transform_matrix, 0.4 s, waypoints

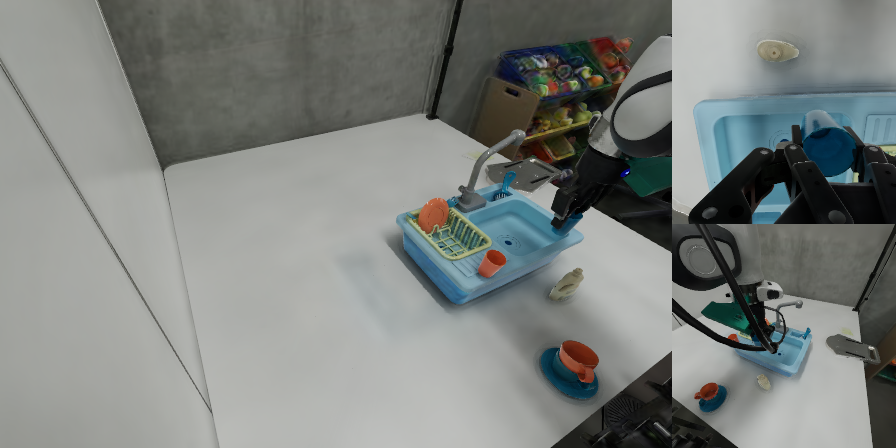R 515 -134 203, 3 1 -100, 8 100 2, 40. Camera 285 537 640, 66 -36 -66, -47 -88 2
matrix: -0.996 0.082 0.032 0.515 0.083 0.996 0.013 -0.134 -0.030 0.016 -0.999 0.203; gripper: 0.040

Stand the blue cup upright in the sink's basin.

matrix: -0.999 0.040 -0.005 0.584 0.040 0.999 0.004 -0.125 0.006 0.004 -1.000 0.169; gripper: 0.001
